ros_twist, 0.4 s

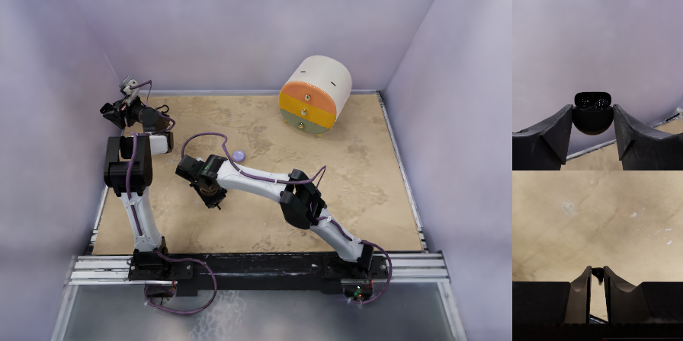R 209 151 57, 20 19 -96, 62 -78 -2, 15. L 469 486 233, 31 93 19, 95 -29 -10, 49. Camera -166 9 950, 49 0 -87, 0 -100 0

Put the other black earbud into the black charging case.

right_twist: {linear: {x: 0.192, y: -0.035, z: 0.182}, angular: {x: 0.43, y: -0.23, z: -0.30}}
right_gripper: {position: 0.000}
left_twist: {linear: {x: 0.020, y: -0.073, z: 0.012}, angular: {x: 0.03, y: 0.01, z: -0.20}}
left_gripper: {position: 0.006}
